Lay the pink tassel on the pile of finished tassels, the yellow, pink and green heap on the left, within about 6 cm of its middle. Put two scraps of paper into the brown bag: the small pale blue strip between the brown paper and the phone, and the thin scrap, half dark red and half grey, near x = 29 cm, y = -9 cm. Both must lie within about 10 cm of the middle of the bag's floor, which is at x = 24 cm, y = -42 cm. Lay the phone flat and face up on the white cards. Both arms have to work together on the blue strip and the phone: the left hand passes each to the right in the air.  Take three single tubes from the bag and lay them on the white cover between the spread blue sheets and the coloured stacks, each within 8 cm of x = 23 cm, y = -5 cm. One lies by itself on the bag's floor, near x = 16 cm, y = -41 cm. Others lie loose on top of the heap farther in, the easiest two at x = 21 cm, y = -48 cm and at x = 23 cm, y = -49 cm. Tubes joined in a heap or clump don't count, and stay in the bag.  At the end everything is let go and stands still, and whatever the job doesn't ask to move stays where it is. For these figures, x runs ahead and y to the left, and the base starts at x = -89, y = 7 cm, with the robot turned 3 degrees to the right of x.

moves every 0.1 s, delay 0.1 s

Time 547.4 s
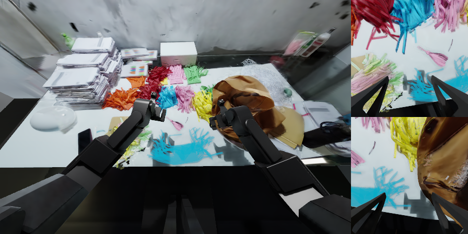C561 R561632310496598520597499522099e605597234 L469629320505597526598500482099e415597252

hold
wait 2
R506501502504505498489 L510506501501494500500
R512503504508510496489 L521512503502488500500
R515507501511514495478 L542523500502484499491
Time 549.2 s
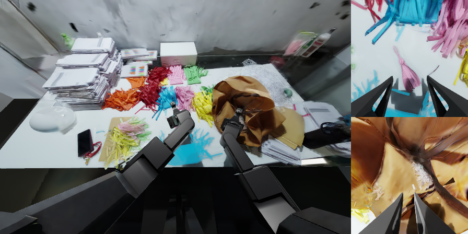C561 R591645318553566554581479446024e587607222 L501648323486593534591498542078e461606254

R502509493 L498500501
R498506494 L498500501
R498505495
R498505495
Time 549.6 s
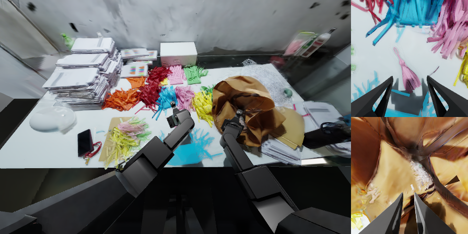C561 R593647317554565553580479444024e587607222 L500647324485593535591499542078e461606255

R498505495
R499504495
R500502497
hold
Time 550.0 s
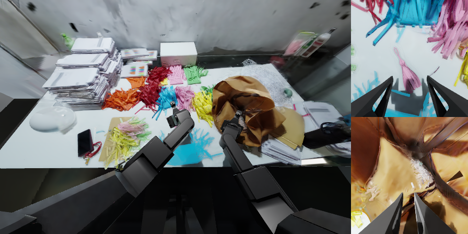C561 R592648316554566552580479444024e586607221 L500648324485593534591499542078e461606255

hold
hold
L495511502
L491523504
L487528501498498501500
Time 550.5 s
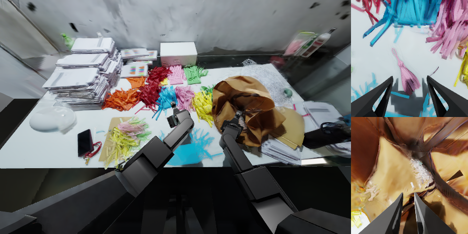C561 R592648316554566552580479444024e586607221 L500650325486592536592498540078e461606255

L490527497497497501500
L497522494
L503517492e500499499
L508508492e500499500
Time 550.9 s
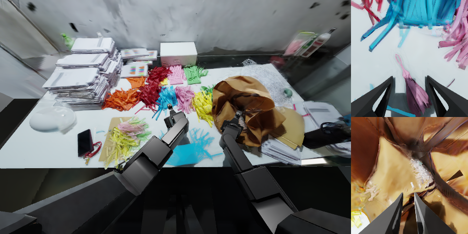C561 R592648316554566552580479444024e586607221 L495658327483592534590500543078e460606254

L504500497
L501497501501501500495
L501497501501501500495
L500497501501500500490
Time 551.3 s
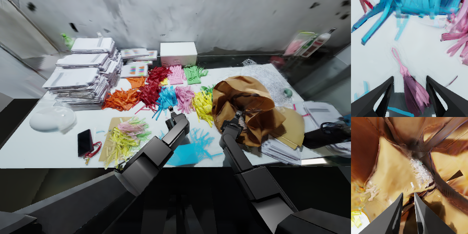C561 R592648316554566552580479444024e586607221 L497660325485593533590500543075e460606254

L500498501501500500490
L501499500501500500490
L501499499500500500490
L501498499500500499490
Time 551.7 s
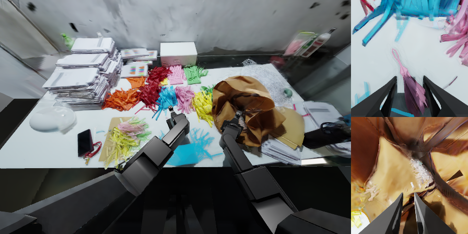C561 R592648316554566552580479444024e586607221 L497660325484593534591500542059e460606254

L501498500500500499490
L501498500501500500490
L501499500500500500490
L501500499500500500490
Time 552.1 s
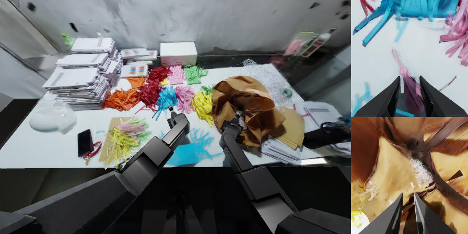C561 R592648316554566552580479444024e586607221 L497660325484593534591500542043e460606254

L501499499500500500490
L501500499500500500490
L501500500500500500490
L500500499500500500490
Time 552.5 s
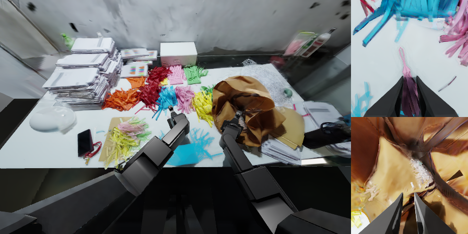C561 R592648316554566552580479444024e586607221 L497660326484593534591500542027e460606254

L500500499500500500490
L500500499500500500490
L500500499500500500490
L500500499500500500495
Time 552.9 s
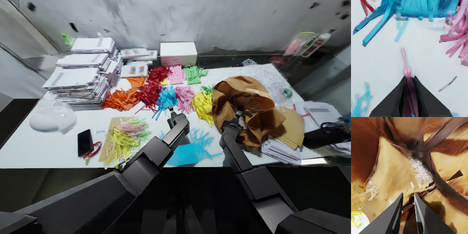C561 R592648316554566552580479444024e586607221 L497660325484593534591500542020e460606254

L500499500500500500495
L500499500500500500495
L500499500500500500505
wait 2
R502501501
R504503502
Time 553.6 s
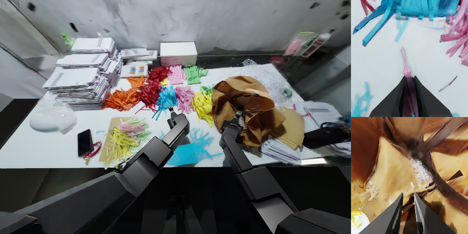C561 R592648316554566552580479444024e586607221 L497660325484593534591500542020e460606254

R505503502
R505503502
R506502504500500499500
R507501504
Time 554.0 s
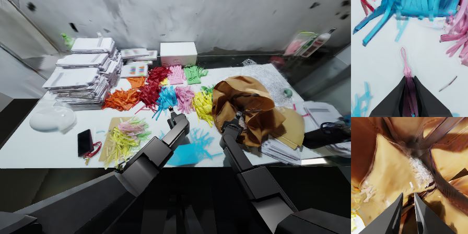C561 R594650316554566551580478444024e586607221 L497660325484593534591500542020e460606254

R507501506
R508501506
R508500506
R508500505499500499500
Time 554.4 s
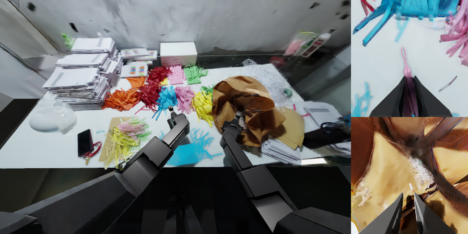C561 R595652317554566551580478444024e586607222 L497660325484593534591500542020e460606254

R508500506
R508499506
R510499505
R511500505
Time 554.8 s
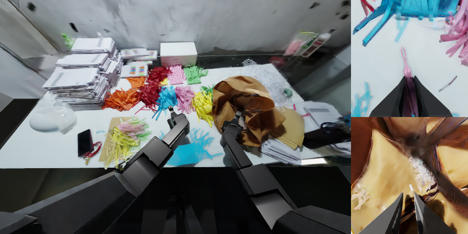C561 R596653318554567551580477444024e586607223 L497660325484593534591500542020e460606254

R512499506
R512498506
R513498506500501498500
R513498505
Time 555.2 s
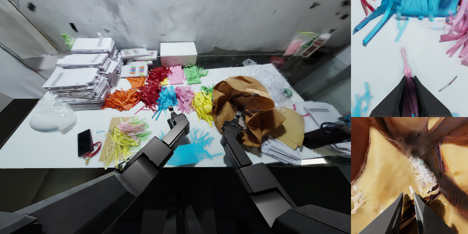C561 R597655318554567550580477444024e586607224 L497660325484593534591500542020e460606254

R513498506
R514499506
R513498505
R511496504
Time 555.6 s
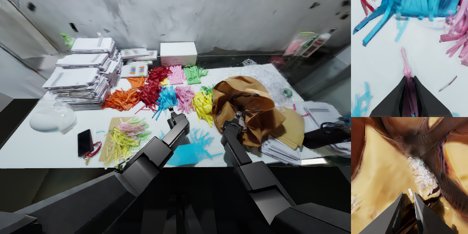C561 R599656319555567550579477444024e586607225 L497660325484593534591500542020e460606254

R510496503
R509496503
R508496503
R509497503
